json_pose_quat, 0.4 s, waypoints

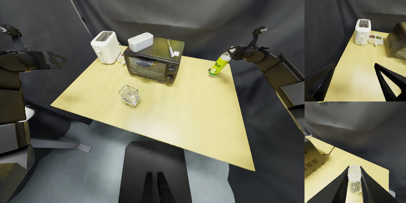R 749 -464 204, 92 21 -33, 22 -97 0, 25. L 598 493 247, 87 -2 -50, -2 -100 0, 100. Base. Camera 218 22 500, 50 0 -87, 0 -100 0
{"right": {"position": [0.749, -0.464, 0.204], "rotation": [0.065, -0.811, -0.092, -0.574], "gripper": 0.025}, "left": {"position": [0.598, 0.493, 0.247], "rotation": [0.006, 0.866, -0.008, 0.499], "gripper": 0.100}, "base": [0.000, 0.000, 0.000]}

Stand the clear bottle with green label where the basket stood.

{"right": {"position": [0.748, -0.465, 0.198], "rotation": [0.065, -0.813, -0.092, -0.571], "gripper": 0.021}, "left": {"rotation": [0.012, 0.867, -0.008, 0.498]}}
